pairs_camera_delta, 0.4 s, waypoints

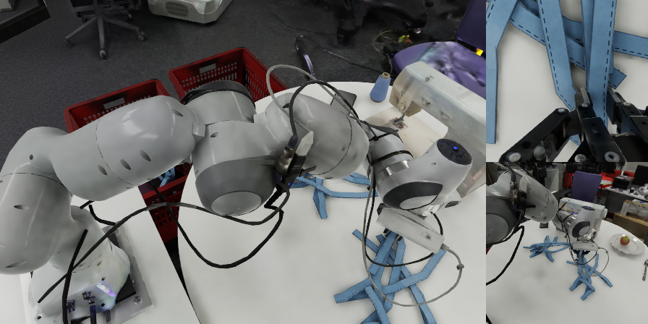R 404 195 907, 0 64 77, -82 -44 36, 20. Camera 843, 0 -64 -77

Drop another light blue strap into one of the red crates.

position x=-1 y=-2 z=-2 rotation rx=+0.3 ry=+0.0 rz=+0.3 grip=-20
